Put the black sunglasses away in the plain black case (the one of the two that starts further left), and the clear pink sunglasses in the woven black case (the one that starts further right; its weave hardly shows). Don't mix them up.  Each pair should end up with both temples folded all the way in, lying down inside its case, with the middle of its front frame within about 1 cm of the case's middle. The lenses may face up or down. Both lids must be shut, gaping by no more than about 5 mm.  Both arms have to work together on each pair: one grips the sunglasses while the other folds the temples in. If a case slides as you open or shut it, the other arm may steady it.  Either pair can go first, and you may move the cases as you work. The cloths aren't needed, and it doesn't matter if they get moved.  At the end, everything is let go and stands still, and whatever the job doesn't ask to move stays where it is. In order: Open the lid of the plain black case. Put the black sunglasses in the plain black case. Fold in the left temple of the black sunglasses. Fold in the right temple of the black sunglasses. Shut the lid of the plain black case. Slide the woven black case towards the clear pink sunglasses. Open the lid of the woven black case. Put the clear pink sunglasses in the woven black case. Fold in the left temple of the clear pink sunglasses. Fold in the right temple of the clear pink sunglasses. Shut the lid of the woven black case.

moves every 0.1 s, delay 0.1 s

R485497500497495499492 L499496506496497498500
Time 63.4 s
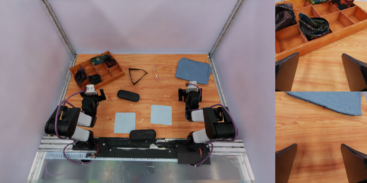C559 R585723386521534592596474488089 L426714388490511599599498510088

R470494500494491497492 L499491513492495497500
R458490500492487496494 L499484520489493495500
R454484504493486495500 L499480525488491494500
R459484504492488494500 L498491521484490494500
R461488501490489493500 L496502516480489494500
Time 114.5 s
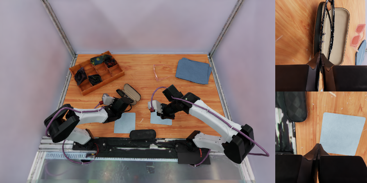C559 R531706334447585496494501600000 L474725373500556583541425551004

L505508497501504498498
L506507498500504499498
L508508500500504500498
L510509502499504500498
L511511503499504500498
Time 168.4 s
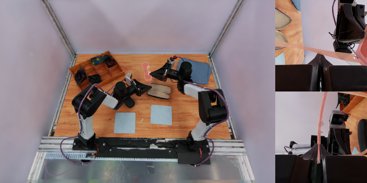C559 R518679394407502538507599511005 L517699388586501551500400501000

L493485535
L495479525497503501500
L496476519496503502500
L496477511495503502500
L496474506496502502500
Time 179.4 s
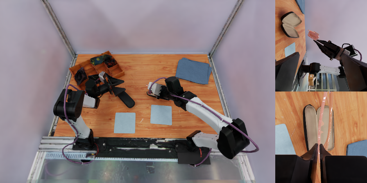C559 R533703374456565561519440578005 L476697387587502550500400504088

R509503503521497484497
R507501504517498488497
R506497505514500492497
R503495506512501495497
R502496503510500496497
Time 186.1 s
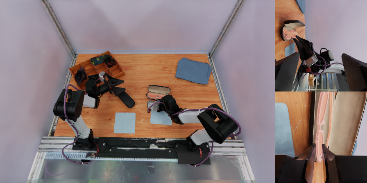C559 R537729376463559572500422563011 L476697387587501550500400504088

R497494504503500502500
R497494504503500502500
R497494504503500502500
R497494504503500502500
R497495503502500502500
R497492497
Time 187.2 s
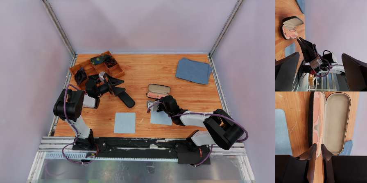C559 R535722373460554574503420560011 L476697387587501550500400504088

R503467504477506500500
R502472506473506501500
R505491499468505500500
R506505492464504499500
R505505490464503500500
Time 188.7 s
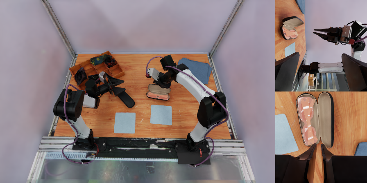C559 R534703386464590525523482596011 L476697387587501550500400504088

R499495489495499501500
R499495491496499501500
R499496494
R500498496
R501500498
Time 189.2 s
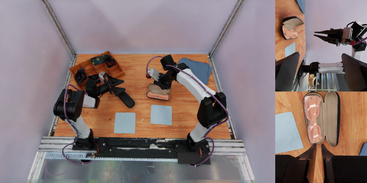C559 R534702383463591521522487597011 L476697387587501550500400504088

hold
hold
R500499502
R500499502
R500499502
R500499502
R500499502
R500499502
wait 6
R496506510497497502540
R491513519492495503540
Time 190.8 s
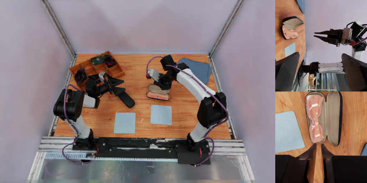C559 R534701383463591520522488597022 L476697387587501550500400504088

R489521529491494503540
R489529530490494502539
R493526516492495502534
R495527511493496502519
R497530509495497502500
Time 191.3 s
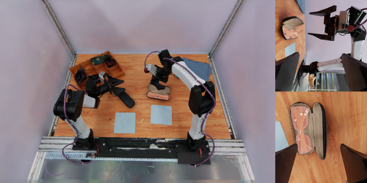C559 R531709396460591513520494598088 L476697387587501550500400504088

R497533506495497501500
R498536501496497500500
R499531497496498500500
R499528494497500501500
R498523479495499500500
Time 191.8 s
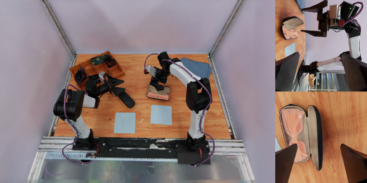C559 R530718399459591512519495598088 L476697387587501550500400504088

R497521464494498500500
R495507455494498499500
R493487454497499501500
R488477461
R490481463
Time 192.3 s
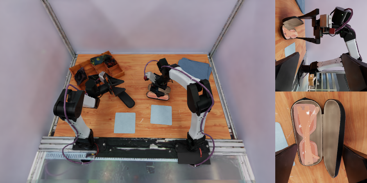C559 R530719388460591508517499598088 L476697387587501550500400504088

R494497463
R496510462496501499500
R496518462495501498500
R497521463495501498500
R498520468497501498500
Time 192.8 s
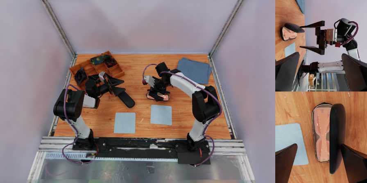C559 R527720377458591507517500599088 L476697387587501550500400504088

R499520473
R500518480
R499517486
R501514489
R501513489
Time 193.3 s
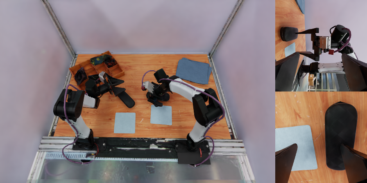C559 R526723373458590509518498598088 L476697387587501550500400504088

R501513489497500498500
R502513487496500498500
R502498486496499498500
R502482486496499498500
R505464485495499498500
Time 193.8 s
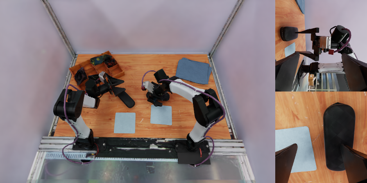C559 R526723373458590510518497598088 L476697387587501550500400504088

R507447487496500498500
R510435490
R514434487
R514457483496499498500
R514479482494499497500
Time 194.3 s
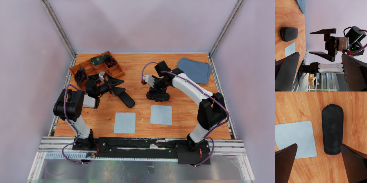C559 R526702374457590512518495598088 L476697387587501550500400504088

R512496483494499497500
R509500487495499497500
R506499491497499498500
R506498493497499499500
R505498495
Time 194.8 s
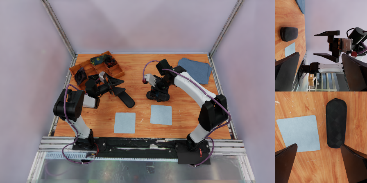C559 R529702370460591507518500598088 L476697387587501550500400504088

R503497497
R500497499
R498496500
R497496501
R498496502
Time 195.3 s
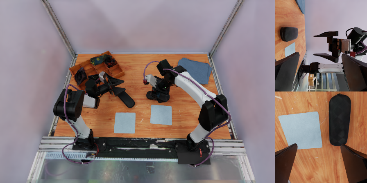C559 R529702369461592506517501598088 L476697387587501550500400504088

R498497501
hold
hold
hold
hold
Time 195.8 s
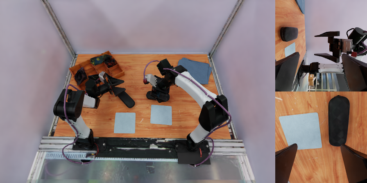C559 R529701370460591506517501599088 L476697387587501550500400504088

hold
hold
hold
hold
hold
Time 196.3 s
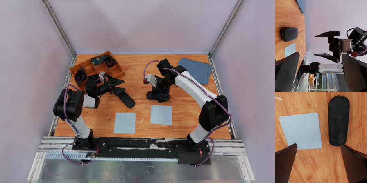C559 R529701370460591506517501599088 L476697387587501550500400504088

hold
hold
hold
hold
hold
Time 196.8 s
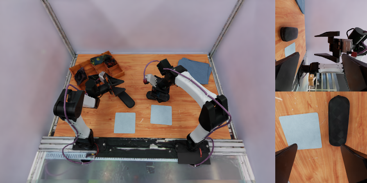C559 R529701370460591506517501599088 L476697387587501550500400504088

done
